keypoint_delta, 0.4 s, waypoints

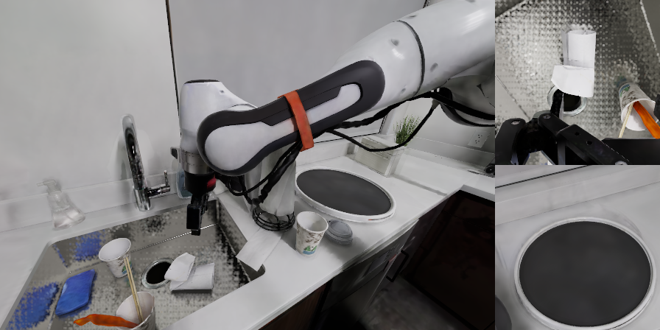R -112 343 370, -8 100 2, 2 2 -100, 88. Camera 473, 2 42 91, 100 -5 0

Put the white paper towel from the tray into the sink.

R500500499502503495506499495
